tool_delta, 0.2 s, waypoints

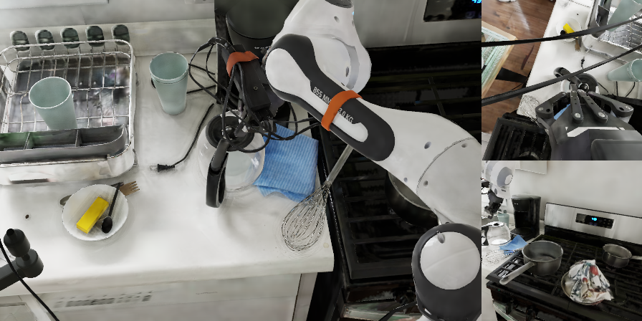R 1 976 762, -44 89 -10, -36 -7 93, 0. Camera 1183, 0 82 58, 100 0 0

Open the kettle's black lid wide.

R467498487498506514499
